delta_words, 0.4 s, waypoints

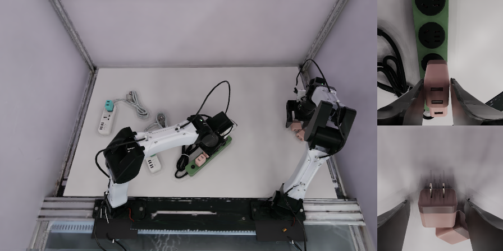R 474 926 527, 1 99 16, 100 0 -7, 66. L 64 859 372, 28 93 22, 65 -1 -76, 26. Camera 945, -2 87 49, 100 3 0

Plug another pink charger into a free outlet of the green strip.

R right 0 ccw 1 close 40 L right 0 ccw 1 close 26
